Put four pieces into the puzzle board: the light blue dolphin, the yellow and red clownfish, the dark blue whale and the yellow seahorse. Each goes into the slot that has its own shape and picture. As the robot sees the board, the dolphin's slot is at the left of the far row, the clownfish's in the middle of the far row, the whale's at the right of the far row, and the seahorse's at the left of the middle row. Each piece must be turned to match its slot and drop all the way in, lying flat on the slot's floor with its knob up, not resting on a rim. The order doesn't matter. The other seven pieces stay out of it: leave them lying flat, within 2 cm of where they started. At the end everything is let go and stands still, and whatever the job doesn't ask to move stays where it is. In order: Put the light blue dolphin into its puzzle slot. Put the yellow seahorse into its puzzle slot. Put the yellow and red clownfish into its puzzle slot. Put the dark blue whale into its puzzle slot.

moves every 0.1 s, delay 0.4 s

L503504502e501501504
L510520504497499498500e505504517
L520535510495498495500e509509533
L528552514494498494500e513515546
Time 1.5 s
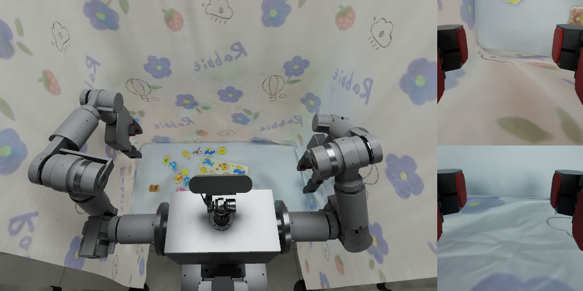C557 R600771376498600501496499600106e581619324 L390732410498596528502528404106e398615311

L533564516493497493500e515521553
L536573515492495493500e516529558
L536579512492495493500e517535557
L535580507493495493500e517539552
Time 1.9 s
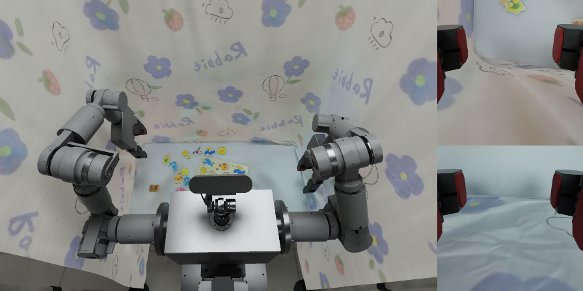C557 R600771376498600501496499600106e581619324 L396741414503597525506525403106e400617320

L531577501493495494500e516540544
L526568496494495496500e514537536
L520554494495496497500e511530525
L512534493497498498500e507519515
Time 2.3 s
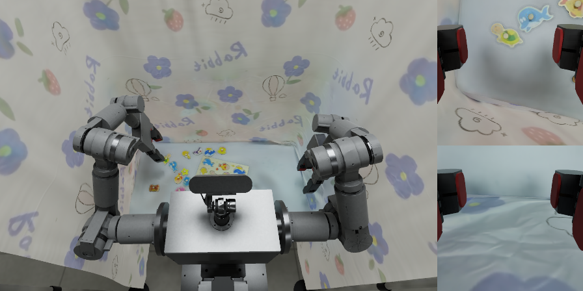C557 R600771376498600501496499600106e581619324 L410769423512598518515516402106e406629341

L505515493e504508506
L502506494
L502504494
L501504494
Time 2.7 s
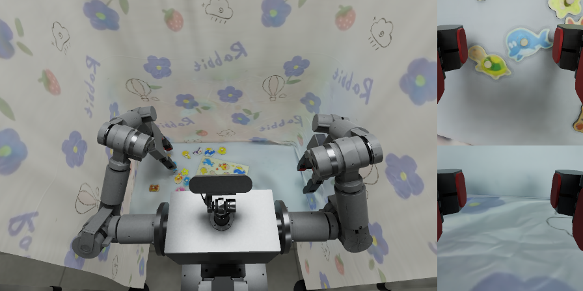C557 R600771376498600501496499600106e581619324 L419793424517598513522510403106e410642355

L501503494
L501503494
L501502496
L501502498
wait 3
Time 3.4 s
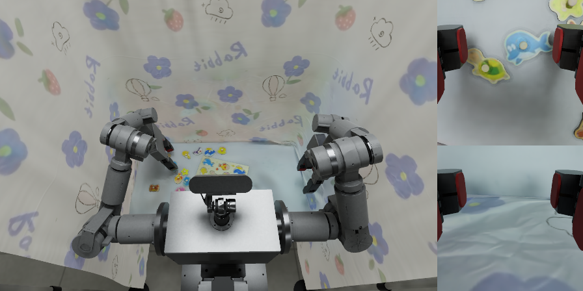C557 R600771376498600501496499600106e581619324 L420794424517598513522509403106e411643356

hold
L506504493
L511509486
L508511490
L502510498e488501505
L501512501e484503508
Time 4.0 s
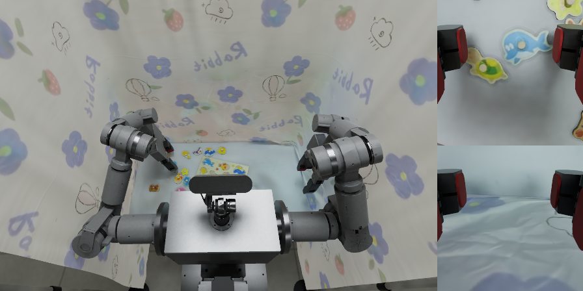C557 R600771376498600501496499600106e581619324 L420795423517598513522509403106e411643356

L502513503
L502513502500500500460
L501512501500500500460
L502510501500500500460e490505507
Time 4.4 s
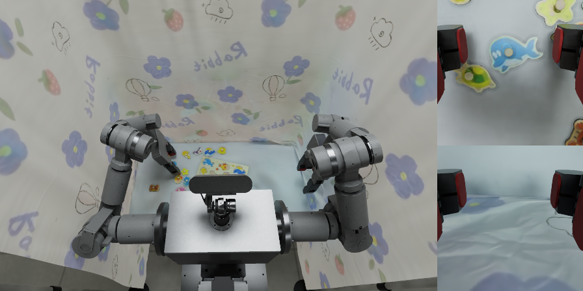C557 R600771376498600501496499600106e581619324 L423800420517598513522509403106e411643356

L501508501500500500460e488504506
L501507501500501500496
L501505501500500500476
L502507499
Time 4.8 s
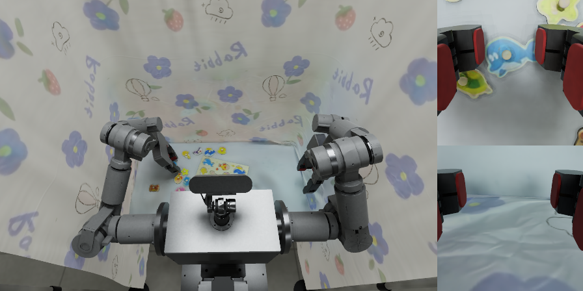C557 R600771376498600501496499600106e581619324 L424804421517598513522509403041e409646359

L502506500e492503504
L501504501e489502504
L500503502
L499499500
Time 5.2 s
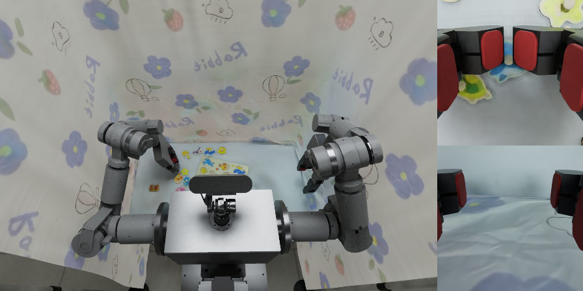C557 R600771376498600501496499600106e581619324 L424807420517598512523508403002e406647360

L500495500
L500483500
L500472500e489483490
L500468501e486481488
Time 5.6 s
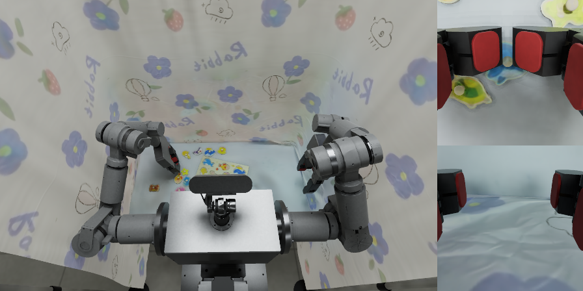C557 R600771376498600501496499600106e581619324 L425809421517598513523509403002e404647361

L499468502
L499481501
L500494501
L500500500
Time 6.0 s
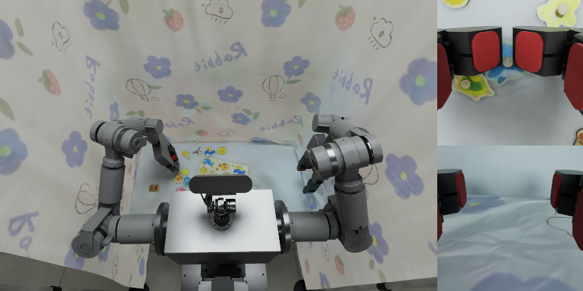C557 R600771376498600501496499600106e581619324 L425801421517598512522508403002e402643359

hold
hold
L502501499e502501501
L506502498499501501498e503503503
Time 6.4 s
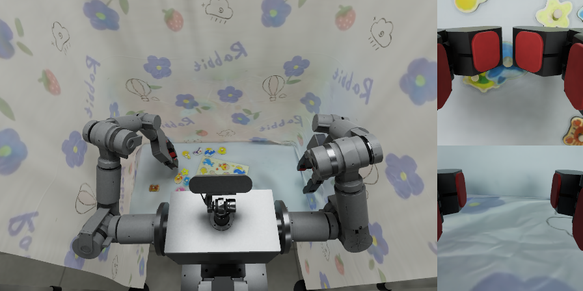C557 R600771376498600501496499600106e581619324 L425794421517598513522509403002e400640356

L511504497497501501498e503506505
L516507495496500501498e504509508
L520509493496500502498e505511509
L524509492496500503498e507513510
L526509493496499503498e508515511
L528510494496498503498e509518512
L530509495497497503498e510520512
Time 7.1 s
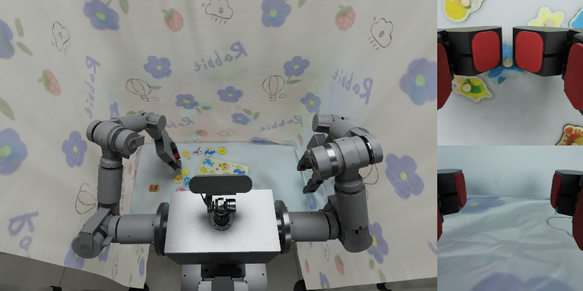C557 R600771376498600501496499600106e581619324 L430796419516598508522505403002e402643358

L532508497497496503498e510522512
L532507500498494504498e511524512
L532506502500492504498e511524511
L532504504501490503498e511523509
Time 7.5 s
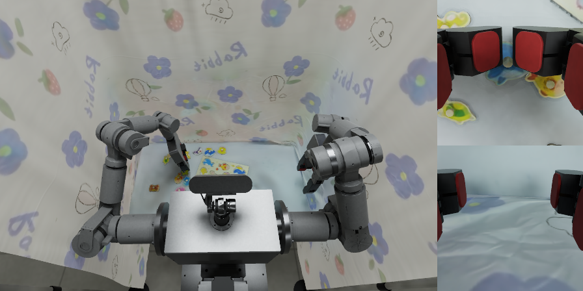C557 R600771376498600501496499600106e581619324 L442800417512599503524500403002e405649363

L532501508502489502498e511524508
L530500508502488501498e511524507
L528499509502486500498e511523506
L526498510503485500498e511523505
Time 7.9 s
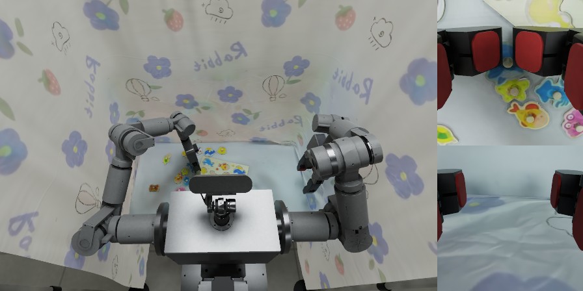C557 R600771376498600501496499600106e581619324 L456802417507600502535500406002e410659367

L523497509503484500498e510522504
L519497508502485499498e510520503
L515497508501486499498e509517502
L512498506501487499498e509515501
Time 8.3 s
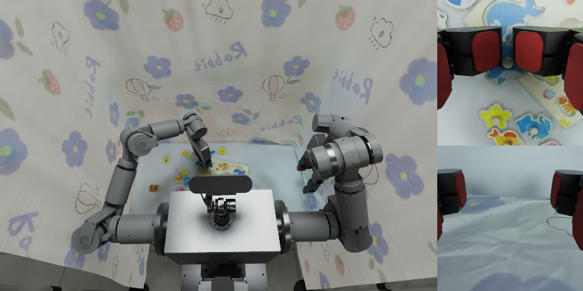C557 R600771376498600501496499600106e581619324 L469802421506600506552503415002e414668370

L509499504501489499498e506512501
L505499504501492500498e504509500
L502500502501495500498e503506500
L501500500e500502500
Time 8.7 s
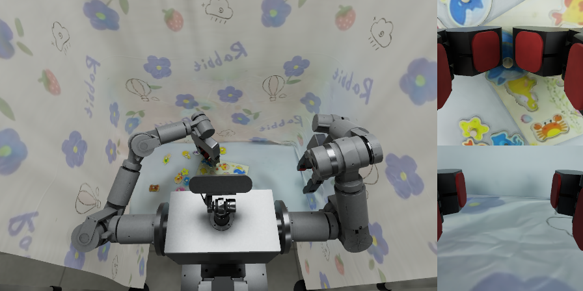C557 R600771376498600501496499600106e581619324 L477800425505599510570504428002e418676372

hold
hold
hold
hold
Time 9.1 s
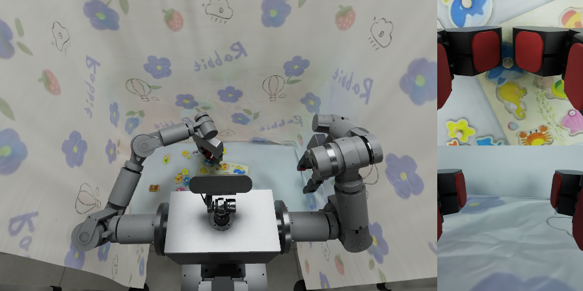C557 R600771376498600501496499600106e581619324 L479800426505599512576504436002e420679372

L498504502
L495508505
L494510505
L494510505500499499498
L496509504e501499499
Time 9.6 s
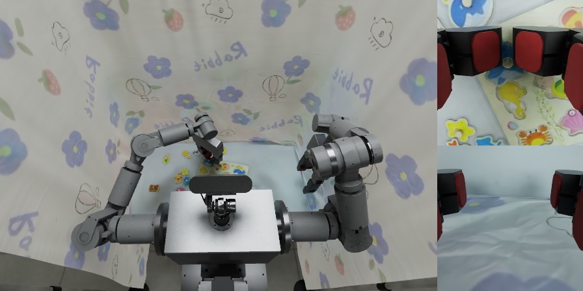C557 R600771376498600501496499600106e581619324 L479800426505599512577504436002e419679372

L497508503e504499498
L500505500
L500504500
hold
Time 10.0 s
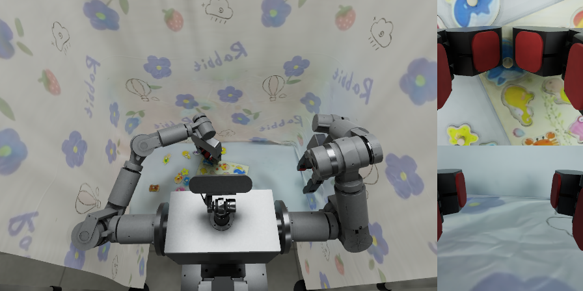C557 R600771376498600501496499600106e581619324 L476804428505599512577504437002e418681373

hold
hold
hold
L501502499
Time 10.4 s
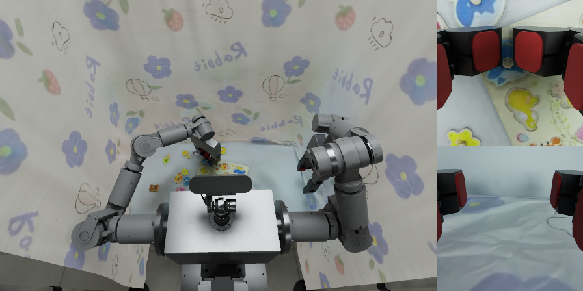C557 R600771376498600501496499600106e581619324 L476806429505599512577504437002e418681373

L501504499
L501504500
L500504500
L500503500
hold
L500500502
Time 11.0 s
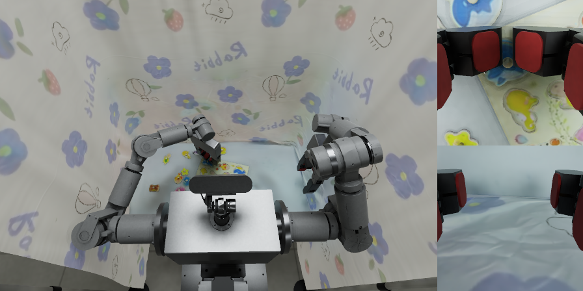C557 R600771376498600501496499600106e581619324 L476807428505599512577503437002e418681373

L499501502
L500501502
L502500502
L501501501
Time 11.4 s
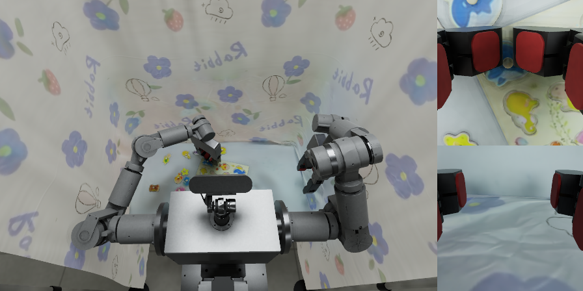C557 R600771376498600501496499600106e581619324 L476808429506599512577503437002e418682373

L500501501501501500498
L500500501503500500498
L500500501505500499498
L500500501505500499498
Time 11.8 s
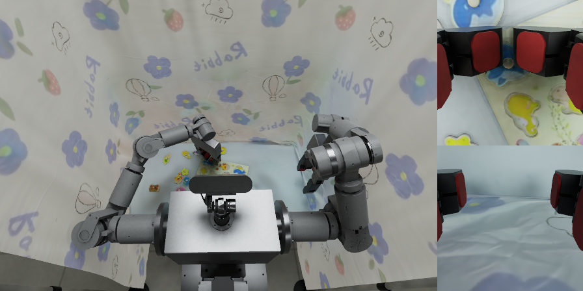C557 R600771376498600501496499600106e581619324 L476808429505599512577504437002e419683372

L500500501505500499499
L500500501503500499499
hold
hold
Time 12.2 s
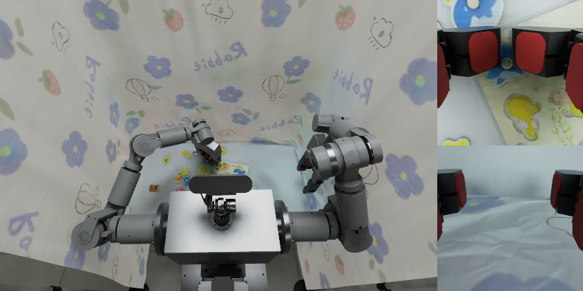C557 R600771376498600501496499600106e581619324 L476808430506598517577506437002e417679373

hold
hold
L501500498
L503500496
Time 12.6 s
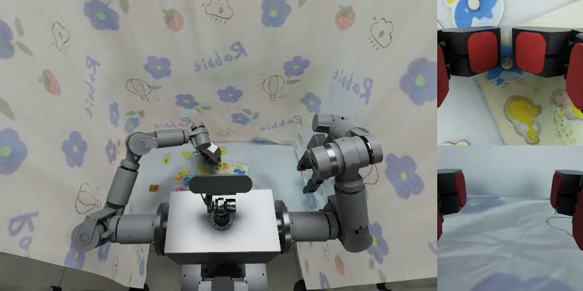C557 R600771376498600501496499600106e581619324 L477808430507598520577508437002e414676373

L504500495
L504500496
L504500495
L504500495
L503500497
hold
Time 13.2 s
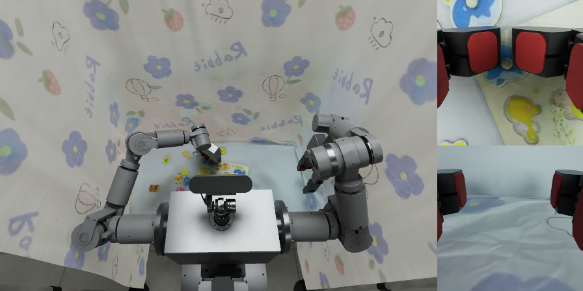C557 R600771376498600501496499600106e581619324 L477808429507598520577508437002e415676373

hold
hold
L500496500
L499492501
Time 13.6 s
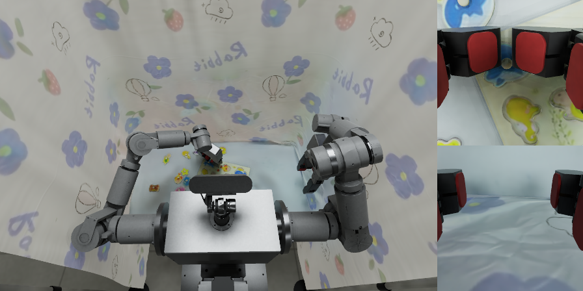C557 R600771376498600501496499600106e581619324 L478808427507598520577508437002e416675372

L497483502500500500540
L496477503500500500540
L498477503500500500540
L499480501500500500540
L500483500500500500540
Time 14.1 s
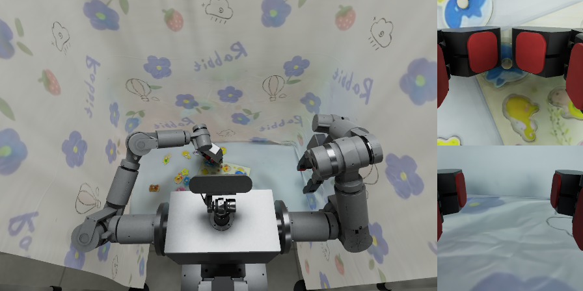C557 R600771376498600501496499600106e581619324 L479806427507598520577508437006e415674372

L499485500500500500532
L500492500500500500531
L500498500500500501512e504495497
Le504496498
